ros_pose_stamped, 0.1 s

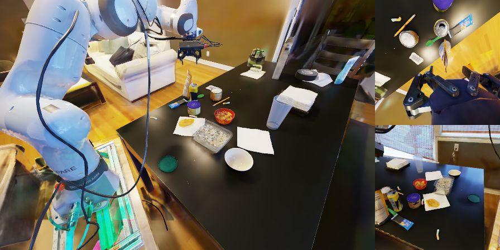R 697 414 249, 12 22 -97, -87 49 0, 88. Camera 159 -420 575, 39 65 -66, 84 -54 -4
pose: {position: {x: 0.6968, y: 0.4139, z: 0.2490}, orientation: {x: -0.501, y: 0.856, z: 0.065, w: 0.109}}
gripper: {position: 0.0883}

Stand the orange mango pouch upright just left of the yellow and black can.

pose: {position: {x: 0.6988, y: 0.4152, z: 0.2471}, orientation: {x: -0.502, y: 0.856, z: 0.064, w: 0.110}}
